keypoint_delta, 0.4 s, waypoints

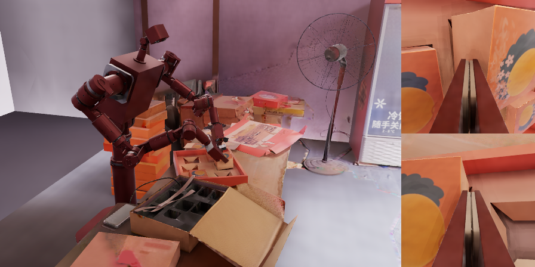R 124 756 1681, 63 74 22, 18 13 -98, 0. L 107 758 1781, 17 85 -49, 9 -51 -85, 0. Camera 846, 0 34 94, 100 0 0

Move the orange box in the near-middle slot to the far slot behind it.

R497504498500500500500500500 L497503497500500499500500499
